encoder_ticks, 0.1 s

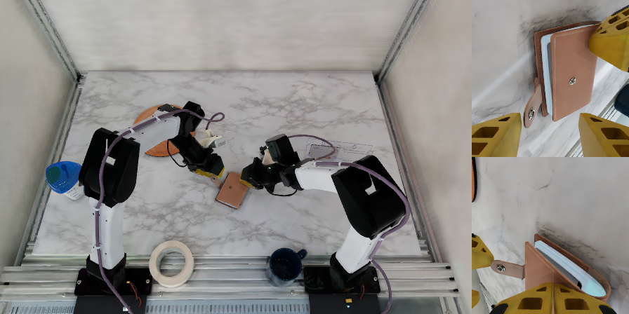R joints 30 99 44 2 -31 55, 293 -43 33, 20 70 -69, -19 -66 -73, 0. L joints -25 119 87 -60 38 3, 295 44 57, -31 -54 -78, -37 -69 62, 40. Camera -164 -6 944, 51 -2 -86, -1 -100 1
2392,3177,2547,2076,1694,2671,0,1766,3406,3040,1366,2478,2087,40

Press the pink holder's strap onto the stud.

2394,3183,2538,2055,1710,2677,0,1750,3396,3027,1383,2491,2066,39
